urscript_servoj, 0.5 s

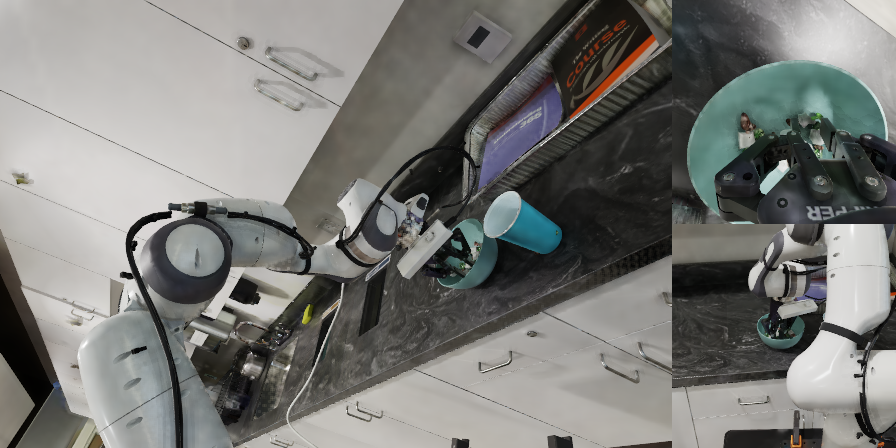R joints -1 40 12 -110 -2 147 -22, 595 130 31, -6 10 -99, -51 85 12, 30. Camera 73 -539 541, 57 80 -21, 24 -40 -88
servoj([-0.0186, 0.6913, 0.2060, -1.9254, -0.0323, 2.5684, -0.3885])
rq_move(167)

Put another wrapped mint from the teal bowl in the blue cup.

servoj([-0.0027, 0.7224, 0.1913, -1.9187, -0.0474, 2.5940, -0.3844])
